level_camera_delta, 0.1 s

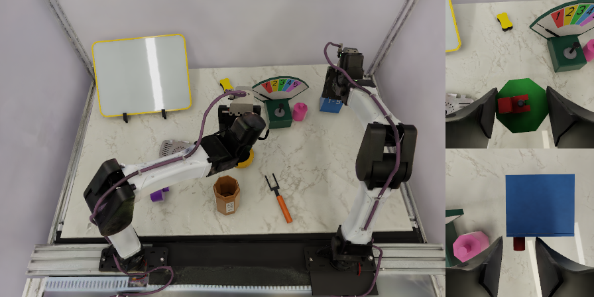R 354 832 693, 12 68 73, 99 0 -17, 38. L 27 738 520, 5 32 94, 100 -2 -5, 59. Camera 963, -3 87 50, 100 3 0

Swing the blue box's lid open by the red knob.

R500500500500500500468 L502507501499500502459
